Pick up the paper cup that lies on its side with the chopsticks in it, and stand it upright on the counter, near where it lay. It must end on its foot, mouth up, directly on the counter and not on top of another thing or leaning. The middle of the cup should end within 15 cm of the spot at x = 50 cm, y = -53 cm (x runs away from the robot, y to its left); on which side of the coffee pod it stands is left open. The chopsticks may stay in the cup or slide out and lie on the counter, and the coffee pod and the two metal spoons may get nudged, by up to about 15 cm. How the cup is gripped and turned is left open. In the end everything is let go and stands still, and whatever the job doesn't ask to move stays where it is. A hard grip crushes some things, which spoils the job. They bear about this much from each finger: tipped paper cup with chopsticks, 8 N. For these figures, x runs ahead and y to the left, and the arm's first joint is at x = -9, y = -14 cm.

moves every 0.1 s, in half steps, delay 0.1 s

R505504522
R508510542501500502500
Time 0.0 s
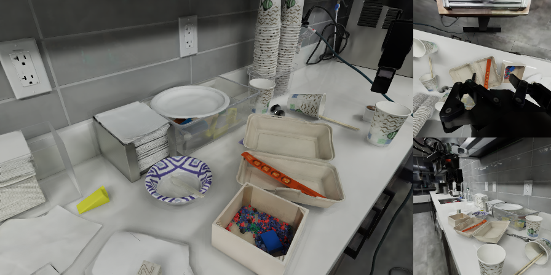C534 R574542353499600500443499418087e674458288

R513516570503500503500
R518522592
R520524602505498502500
R520526606506498504500
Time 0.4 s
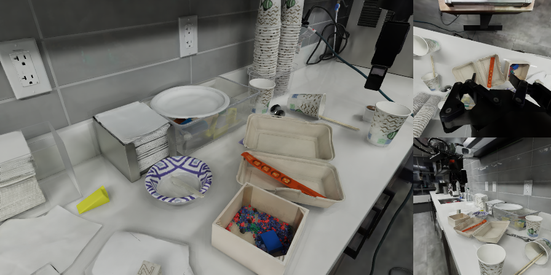C534 R576545365496600500442498419087e671457291

R518524607506498504500
R518522607505498502500
R518520607505498502500
R516518608505498502500
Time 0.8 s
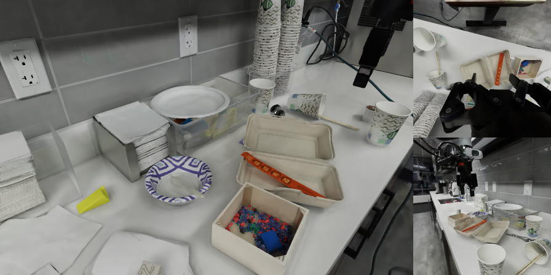C534 R580549378493600502442497419087e667455295

R514518609505496502500
R515520611507496501500
R515522612507498501500
R515522611507498501500
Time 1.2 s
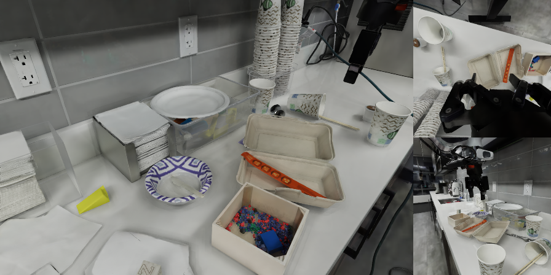C534 R582553390491600503442497419087e663455300

R517524610507498501500
R515524611506498504500
R514524609506498504500
R512526609504498505500
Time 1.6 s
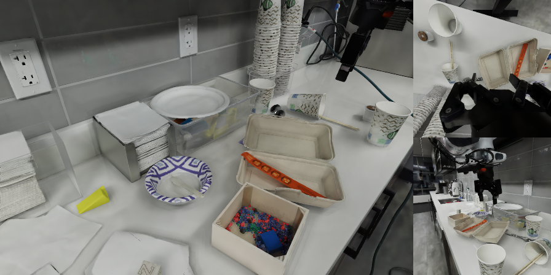C534 R586557406489599507442499418087e656454308

R511528608505498507500
R510528608505498507500
R510530608505498507500
R510532608507498506500
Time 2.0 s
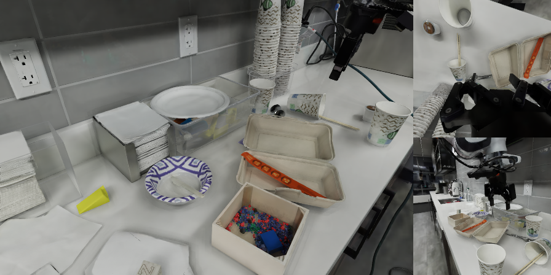C534 R588562420486599509443499418087e650455315

R510532608507498506500
R511534608507498508500
R511536608507498508500
R511538608507498508500
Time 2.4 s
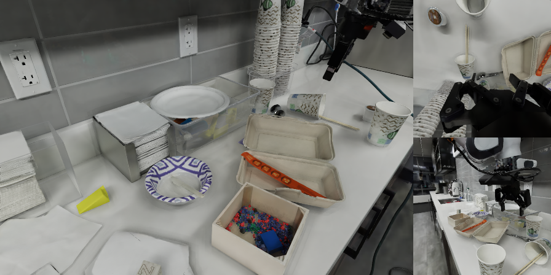C534 R590567431482598511443499418087e644457323

R512542603508498510500
R509542596508500510500
R509538585509500507500
R506530573509498505500
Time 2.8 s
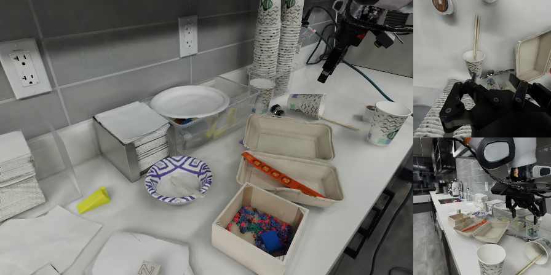C534 R593573443478596514442499418087e637460330

R501522562507498506500
R499518550507498506500
R498514542507498506500
R495514536507498506500
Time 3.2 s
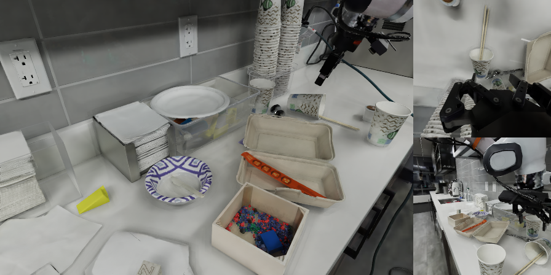C534 R594577449476596516443499418087e634463335

R494512533507498506500
R496512532505498507500
R496510532505500507500
R497510529505500507500
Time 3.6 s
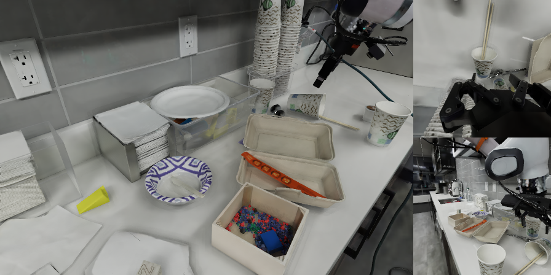C534 R594579451474595517443499418087e633464337

R495504526506500504500
R496502521
R494498517
R494496517
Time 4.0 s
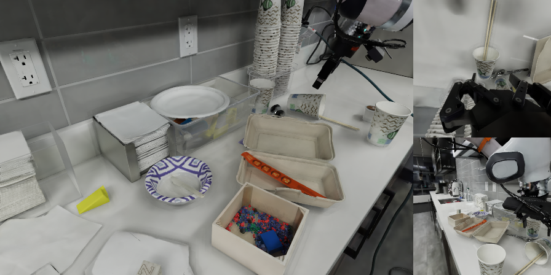C534 R594581452473595518443500418087e633465338

R493496516
R493496516
R497496514
R497498510
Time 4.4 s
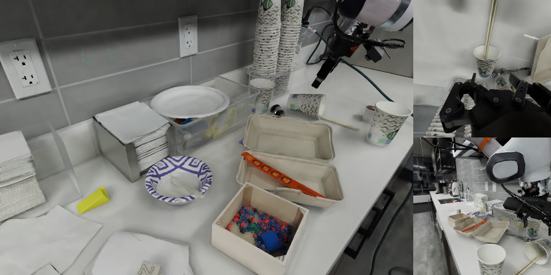C534 R594580454472594519443500418087e633465339

R499500507
hold
hold
hold
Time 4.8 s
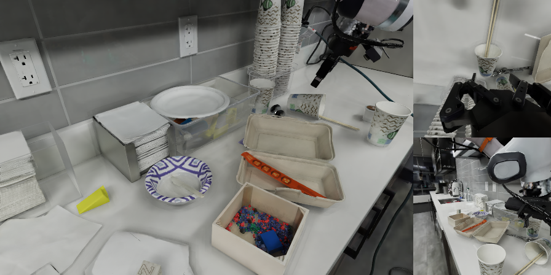C534 R593580455472594520443500418087e632466340

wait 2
R499512503
R499526507
R499554513
R499576518
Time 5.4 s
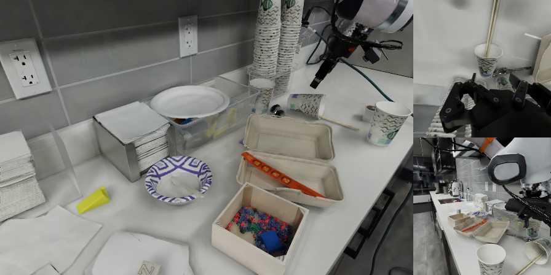C534 R593584455471594520443500418087e631467342

R502588514
R503586512
R504570509
R505552507
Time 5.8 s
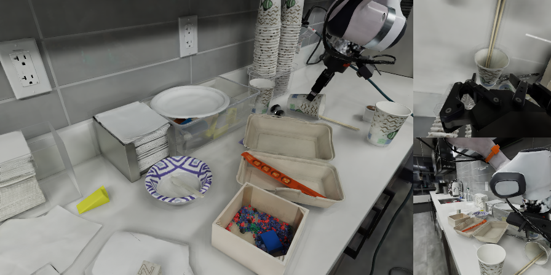C534 R594597456472594519443500418087e628472347

R506538504
R505524502
R503512501500500500494
R501502502500500500494
